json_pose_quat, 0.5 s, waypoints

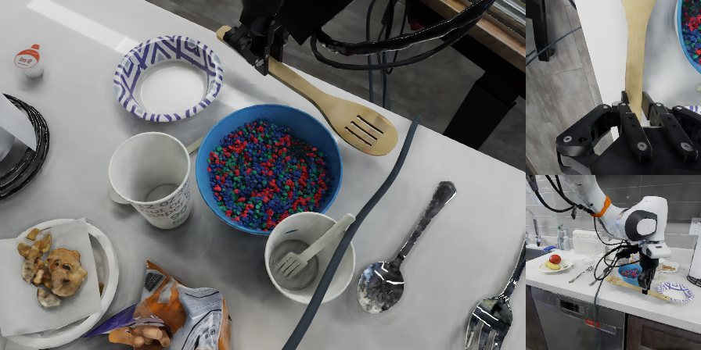R 565 -197 60, 1 -1 -100, 100 7 1, 24. Camera 853 121 559, -30 -34 -89, -75 66 -1
{"arm": {"position": [0.565, -0.197, 0.060], "rotation": [0.007, 0.682, 0.731, 0.000], "gripper": 0.024}}

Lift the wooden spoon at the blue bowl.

{"arm": {"position": [0.565, -0.197, 0.063], "rotation": [0.004, 0.681, 0.732, -0.001], "gripper": 0.000}}
